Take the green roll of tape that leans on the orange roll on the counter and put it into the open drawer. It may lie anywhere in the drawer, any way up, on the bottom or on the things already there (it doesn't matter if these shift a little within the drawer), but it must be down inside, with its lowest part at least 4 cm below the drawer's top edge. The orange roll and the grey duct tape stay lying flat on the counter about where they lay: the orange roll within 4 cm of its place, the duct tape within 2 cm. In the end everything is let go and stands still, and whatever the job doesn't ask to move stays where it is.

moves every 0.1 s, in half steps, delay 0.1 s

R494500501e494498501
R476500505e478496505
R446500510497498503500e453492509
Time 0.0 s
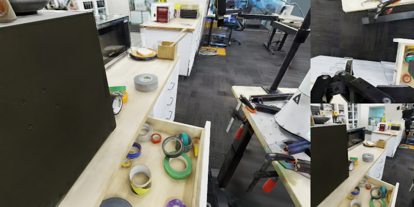C536 R563530420523597506480511403084e650441359

R408500515497496505500e420490518
R370506520494496509500e384490528
R336516525489494510500e351494541
R306532528485492511500e325506553
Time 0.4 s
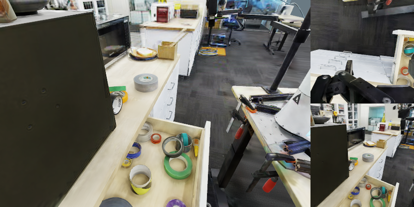C536 R552530421519598506481510402084e642440361

R283552531483490512500e305522567
R263572528478488515500e294542579
R252594521475488519500e291564590
R247612516470490522500e298588598
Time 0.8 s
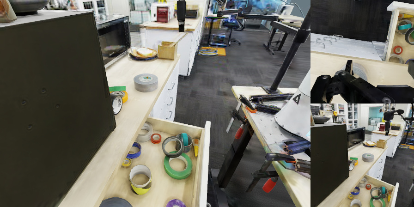C536 R522538422511599500485501401084e619443368

R251626511467492525500e309610603
R258634506464494529500e327630607
R271638505462498532500e346646605
R287636505461502536500e367656602
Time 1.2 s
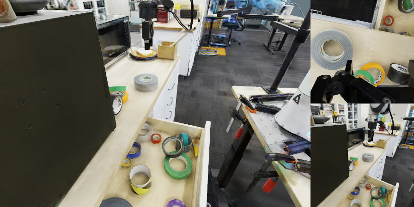C536 R488558422499599485490485402084e593456381

R309628508461506536500e389662595
R331618511463508536500e412662586
R352602516465512535500e431656574
R374586519468514531500e448644562
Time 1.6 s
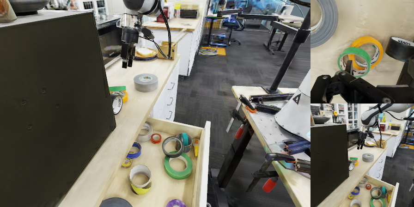C536 R463580421483593468490466407084e577477394

R396568523473514528500e462626548
R417548521478512524500e473602537
R439524516485508519500e484574525
R456502510490504514500e490544514
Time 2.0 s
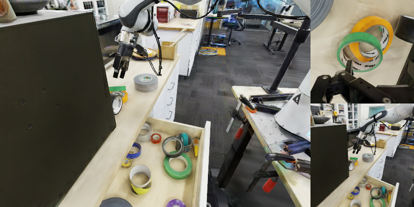C536 R452593424471586458488453412084e571493401

R468488505493502511500
R475482502496502509500
R480482499496500507500
R484484498496500507500
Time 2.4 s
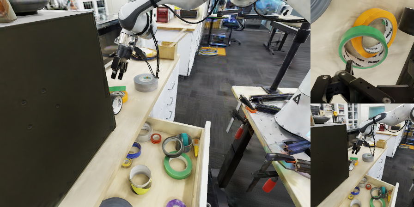C536 R449595425468585457488452413084e570497402

R484486498496500507500
R488490499497500505500
R491496502
R496500501
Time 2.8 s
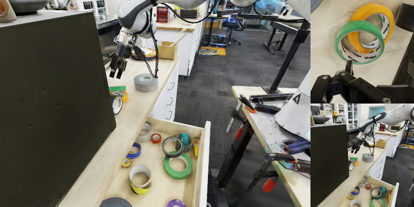C536 R447593425466583456489450414084e570497402

hold
hold
hold
hold
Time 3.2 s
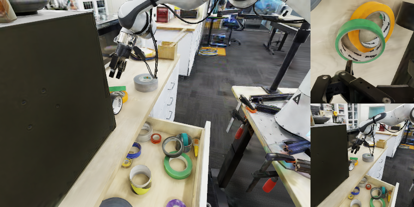C536 R447593425465583456490450414084e570498402

hold
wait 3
R500514482500500498460
R498532465500500498460
R500550455500500498460
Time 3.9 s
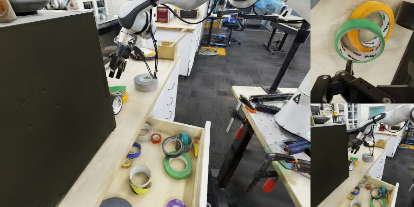C536 R446593424465582455490449414076e570498402

R503564451502500499470
R503558462502500500485
R505546472504502501495
R503526486
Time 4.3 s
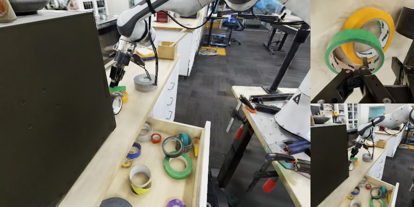C536 R446601418466582454490448415039e569500402

R503512495
R503504497
R503502497
R503502497
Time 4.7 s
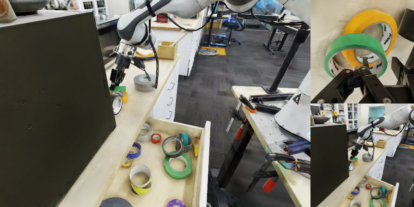C536 R446603417465582454490448415038e568501401

R505502495
R507500496502500499462
R507496496502498499462
R508494500502498499462
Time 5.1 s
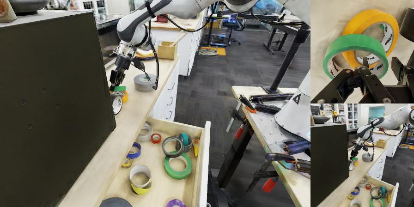C536 R446604417465582455490449415031e568501401

R506492501500500498477
R505496503500500498489
R503500503500500498489
R502502500500500498489
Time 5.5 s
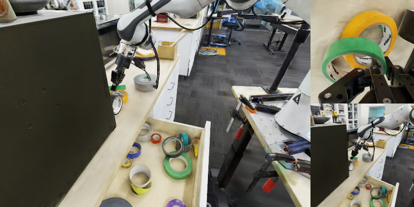C536 R447603417465583456490450414012e568499401

hold
hold
hold
hold
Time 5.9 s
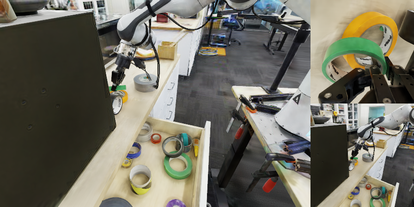C536 R447603417465583456490450414011e568499401

R505478497503502497490
R512456495507502496490
R538438478514506491490
R564428466522508487490
R585438454526510484490
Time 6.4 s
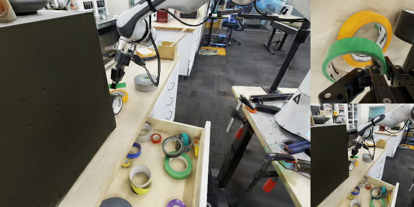C536 R448598416466584459489453413011e570493398

R601452448529510482490
R601468454527510482490
R598482460526508484490
R588490465524506485490
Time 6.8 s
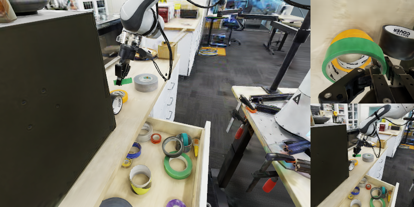C536 R458590409470590469482463409011e575476390

R575494471522504487490
R559496475519504490490
R541496483516502494490
R532496487514502495490
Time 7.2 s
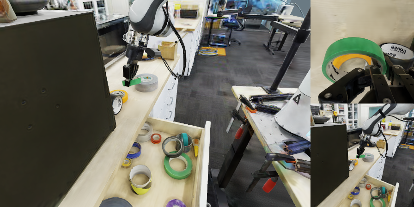C536 R469589404474594477478471407011e579467384

R525498490514500495490
R521498489511500496490
R517498488511500496490
R517496488511500496490
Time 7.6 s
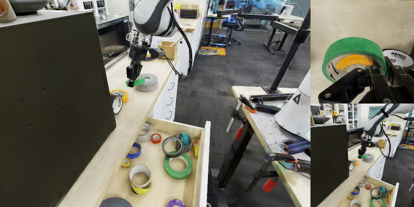C536 R473589403476595480476474406011e581464381

R517496488511500496490
R515496487511498496490
R511496490509498498490
R506496493509498498490
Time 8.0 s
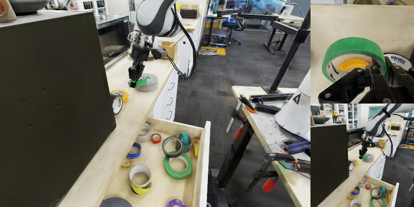C536 R475589401477596482475476406011e583462380

R501498496509498498490
R499498498509498498490
R497498497506498499490
R495498497506498499490
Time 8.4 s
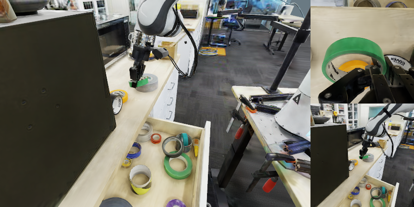C536 R476588401477596483475477406011e583462379

R495498495
R497498495
R499500496
hold
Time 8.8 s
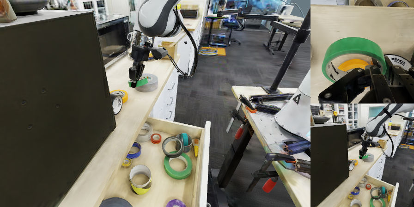C536 R476588401477596485476480405011e583461379

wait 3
R500502492e500500498
R506510466503500497490e497498485
R515524429506500493490e496494466
R527536387508498492490e493492443
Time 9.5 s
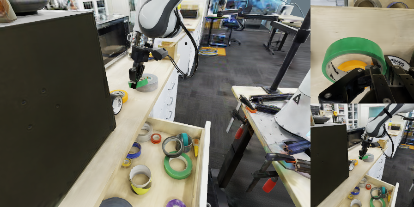C536 R476589398478597486476480405011e583461377

R542546350511496490490e494488421
R559550329515496489490e500484403
R577550321517494490490e508480395
R592544320518494492490e519478394
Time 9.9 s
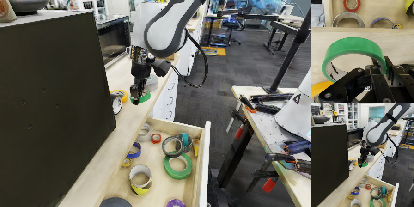C536 R481597375484598490477486404011e582460367

R604540329518494494490e529476396
R611532345517494498490e538476402
R614526365515494499490e544476412
R609520386512494501490e547478425
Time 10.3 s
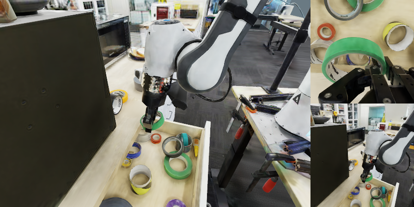C536 R496604346487599498480495402011e584458352

R597514410508496500490e543480440
R579506437506496501490e539484458
R551500465e529486474
R525494491e519490488
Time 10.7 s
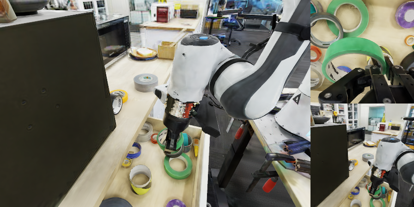C536 R511608330487599501483499402011e589456342

R507492506
R495490513
R493492511
R494492509
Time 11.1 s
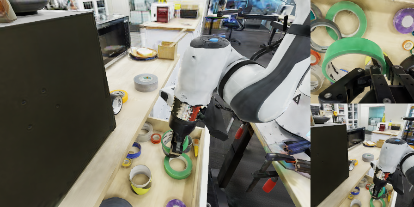C536 R514608328487599501483499401011e591455341

R494494507
R497494505
R498496501
hold
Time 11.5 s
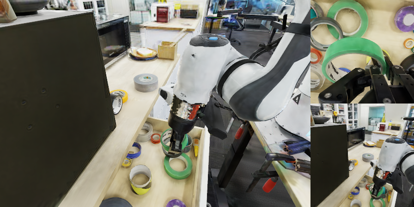C536 R513607329486599502483500402011e591455341

hold
hold
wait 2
R487510476502504500490
R474520453502510500490
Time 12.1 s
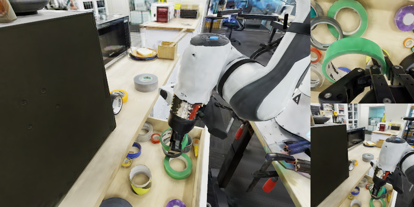C536 R513607329486599502483500401011e592455340

R465528438502512500490
R457552432501516502490
R449576437503518503490
R446596444503522503490
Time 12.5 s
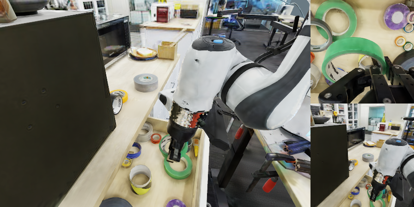C536 R511607321485599502478499402011e591457336

R450588459503518503490
R456600469503516503490
R462606479501514504490
R467616482499514504490
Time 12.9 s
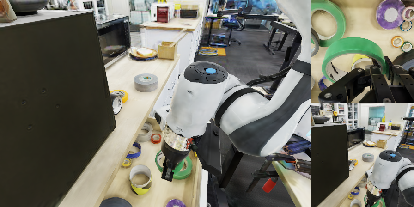C536 R507617315485599505472501404011e585465329

R471602483499512504490
R477608484497510503490
R479606485497508503490
R483604486498508501490
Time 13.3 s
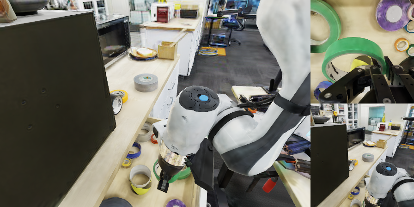C536 R506628314484598507469502405011e580474324

R484598490496508501490
R484580490496508501490
R483570492495508503490
R485562492494508501490
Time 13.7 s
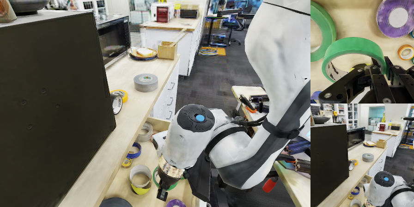C536 R505638313484598508469503405011e576481321

R487558493494508501490
R489556493494508501490
R491556496494508501490
R491556496494506501490
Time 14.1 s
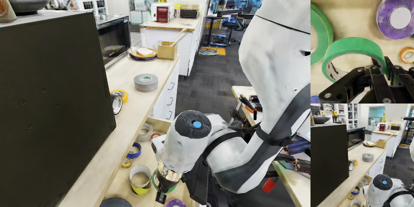C536 R505641313484598508469503405011e574485320

R493556494494506501490
R493554494495506503490
R493548494495506503490
R493542494496506501490
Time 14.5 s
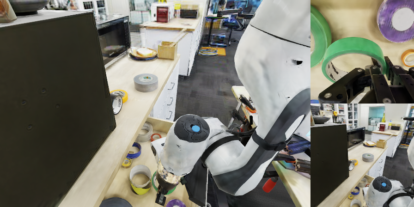C536 R504644313484598508469502405011e573487320

R493536494496508501490
R493532494496508501490
R495532495496508501490
R497532495496508501490
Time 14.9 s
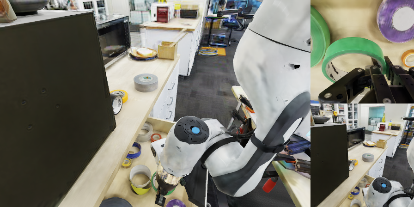C536 R504645313484598508469502405011e572488320

R497530495496506501490
R497524497
R496514501
R495504503
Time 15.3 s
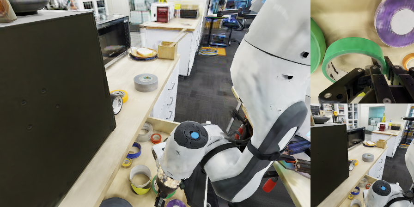C536 R504649312484598507466501406011e571491319

R498494501
R500492500
R502492499
R504492499
